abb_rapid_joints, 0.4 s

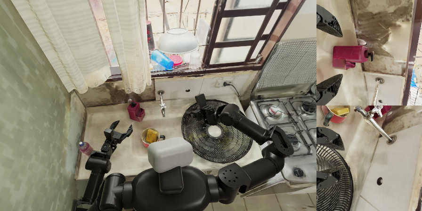R joints -75 -70 68 -120 -111 45 -35, 519 -196 192, 64 28 -71, 41 -91 0, 41. L joints 18 37 7 -122 38 19 -9, 509 244 122, 89 -41 -19, -41 -91 4, 92. Camera -116 37 1213, 56 -2 -83, -7 -100 -2
T_ROB_R: MoveAbsJ [-75.1,-70.5,67.9,-120.4,-110.8,45.2,-35.0], vmax, fine, tool0;
T_ROB_R: g_MoveTo 41.5;
T_ROB_L: MoveAbsJ [17.7,36.6,6.5,-122.3,37.6,19.4,-9.3], vmax, fine, tool0;
T_ROB_L: g_MoveTo 92.2;

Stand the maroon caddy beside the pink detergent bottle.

T_ROB_R: g_MoveTo 42.5;
T_ROB_L: MoveAbsJ [11.7,38.7,4.3,-119.7,37.0,22.3,-11.1], vmax, fine, tool0;
T_ROB_L: g_MoveTo 92.1;
